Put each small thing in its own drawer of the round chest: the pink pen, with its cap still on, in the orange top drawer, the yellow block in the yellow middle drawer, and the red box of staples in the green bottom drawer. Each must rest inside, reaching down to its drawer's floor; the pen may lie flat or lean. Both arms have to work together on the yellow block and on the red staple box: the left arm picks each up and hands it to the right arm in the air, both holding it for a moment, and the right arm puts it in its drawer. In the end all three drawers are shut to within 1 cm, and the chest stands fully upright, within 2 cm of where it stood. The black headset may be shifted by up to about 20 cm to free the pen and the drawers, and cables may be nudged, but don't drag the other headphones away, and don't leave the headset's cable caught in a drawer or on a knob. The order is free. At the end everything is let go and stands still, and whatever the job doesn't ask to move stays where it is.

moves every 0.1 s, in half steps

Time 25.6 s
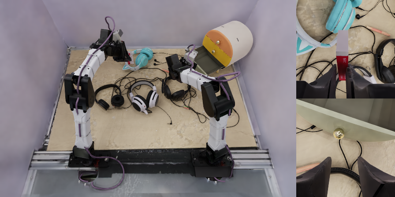C561 R566716414562544566576489436042 L478704428553566554583447483014

R482468492503470520500 L574384511531508465490
R480458491505468524500 L583376507532510463490
R481452494508466527500 L588370503534512459490
R483456481506460531500 L594366495534514455490
R486460492506468522500 L576376494530512462490
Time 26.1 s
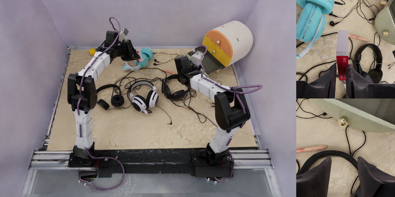C561 R564709407541552575586506449042 L491700428564554555573434479014

R480452496508464523500 L578370491531514460490
R474456493507462524500 L578366486532516458490
R477460480505456528500 L586364477530518455490
R483462490507466520500 L570372477529518464490
R478454490511462522500 L571366471529520461490
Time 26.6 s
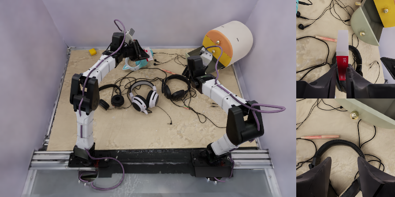C561 R563701402518555582590524464042 L504695425575540553559424474014

R473458487510460524500 L572364465530520459490
R473456478508454527505 L576364453528524454490
R478458490509464521505 L562372459528520463490
R473454487511460522500 L563368453529522461490
R470462479508458523500 L561364447529524461490
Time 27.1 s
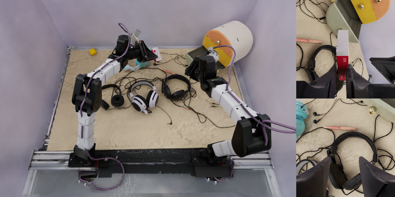C561 R560694397494553585588542480046 L515690420584526547543415470014

R473460471508454527500 L565366436528528458490
R478462481510464519500 L552376444527524464490
R473456478511460522500 L549378436527526464490
R471458475510456524500 L547380432525526463490
R472454468510452531500 L549382420524530461490
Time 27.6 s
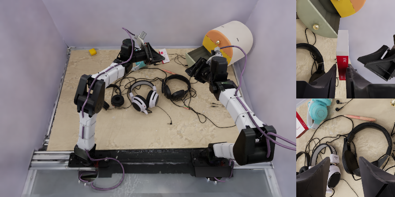C561 R558687392470547583581558496046 L524685412592512537526410466014

R475448463512452532500 L553382408525534459490
R466442458513450535500 L550386397525538459490
R463440456514448537500 L545390395524538461490
R464438457515448538500 L537400392521538462490
R467436456517448539500 L532406389520538463490
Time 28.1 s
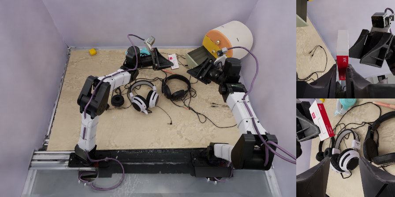C561 R556679384443535575564576513046 L535679397598495520503407463014

R470434460519450536500 L528414392519538465490
R473434462521454532500 L520422402520534468490
R476442469520460525500 L515432415518530471490
R483456477520468518500 L508446440517520477490
R487462482518474512500 L505458450514516483490
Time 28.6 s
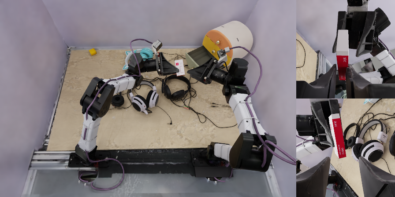C561 R552671379425519563544586526046 L539672383598482502484409462014

R490468485517478510500 L505468457512514486490
R493470487517480510500 L506476460510514487490
R494474490518482508500 L508476461510512487490
R498476492517484507500 L507478463510512487490
R499476493518484505500 L505478466511510488490
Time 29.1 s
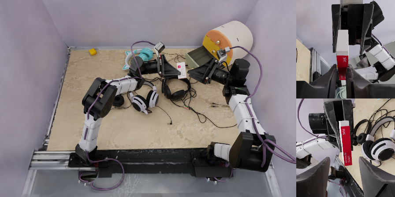C561 R551668376419512558535589530046 L541671378597478496478410463014

R499478493516486504500 L504476468511510488490
R498482495516486504500 L504478468510510490490
R499488497515488502500 L504478472510508490490
R502490501514490499500 L501480478509506491490
R503494504513494498500 L500480484509504491490
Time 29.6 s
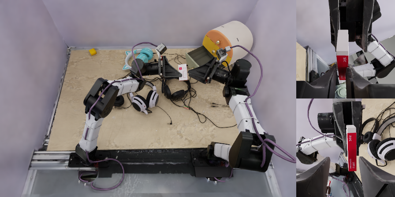C561 R550665374416507554529590533046 L542670375597475493474410464014

R504498505513494498500 L498482487510502494490
R505498507514496496500 L500484488510502494490
R505500507512496495500 L500484488510502494490
R505502507509496496500 L499484490508502493490
R503504506509498496500 L499486493507502495490
